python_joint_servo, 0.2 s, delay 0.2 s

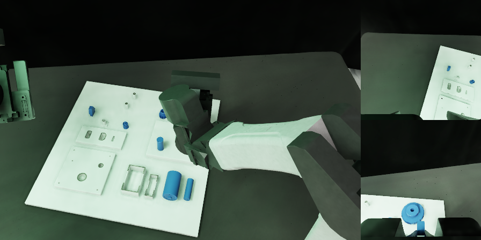R joints 35 93 46 16 41 23, 391 -104 92, 91 -18 -38, -20 -98 -2, 9. L joints 0 73 71 -42 0 0, 334 254 212, 72 1 -69, 1 -100 0, 74. Camera -121 -8 717, 62 -8 -78, -13 -99 0
right.servo_j([0.604, 1.615, 0.798, 0.281, 0.721, 0.397])
right.gripper.move(0.009)
left.servo_j([0.005, 1.270, 1.234, -0.730, -0.005, 0.003])
left.gripper.move(0.074)

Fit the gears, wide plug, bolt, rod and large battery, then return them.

right.servo_j([0.794, 1.476, 0.745, 0.185, 0.768, 0.405])
right.gripper.move(0.000)
left.servo_j([-0.040, 1.314, 1.321, -0.903, -0.051, -0.080])
left.gripper.move(0.066)
